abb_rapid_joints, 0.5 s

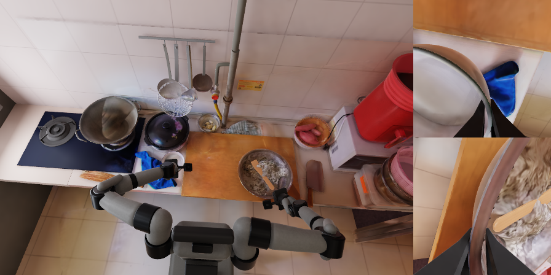R joints -68 89 -106 -101 -22 -10 -5, 278 -380 107, 44 18 -88, 82 32 47, 14. L joints -58 61 -78 -124 7 57 -38, 376 186 128, 15 1 -99, -98 -12 -15, 5. Camera -82 -4 1343, 49 1 -87, 5 -100 2
T_ROB_R: MoveAbsJ [-67.8,89.2,-106.0,-100.7,-22.3,-10.3,-4.9], vmax, fine, tool0;
T_ROB_R: g_MoveTo 13.6;
T_ROB_L: MoveAbsJ [-57.9,61.0,-77.6,-123.6,6.8,57.4,-38.4], vmax, fine, tool0;
T_ROB_L: g_MoveTo 5.4;

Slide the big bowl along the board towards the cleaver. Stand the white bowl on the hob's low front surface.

T_ROB_R: MoveAbsJ [-62.2,84.5,-98.1,-82.5,-20.8,-23.0,-3.0], vmax, fine, tool0;
T_ROB_R: g_MoveTo 0.0;
T_ROB_L: MoveAbsJ [-57.9,72.2,-77.0,-120.2,6.3,45.1,-39.9], vmax, fine, tool0;
T_ROB_L: g_MoveTo 0.0;
